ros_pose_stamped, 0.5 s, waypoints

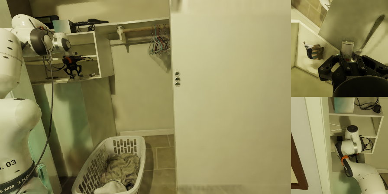R 614 -443 836, 21 -20 -96, 16 97 -16, 41. Camera -593 -81 867, 70 -68 -23, -71 -70 -9
pose: {position: {x: 0.6136, y: -0.4426, z: 0.8364}, orientation: {x: 0.071, y: 0.987, z: -0.092, w: 0.114}}
gripper: {position: 0.0414}

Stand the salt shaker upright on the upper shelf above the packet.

pose: {position: {x: 0.5981, y: -0.4411, z: 0.8644}, orientation: {x: 0.072, y: 0.987, z: -0.089, w: 0.116}}
gripper: {position: 0.0015}
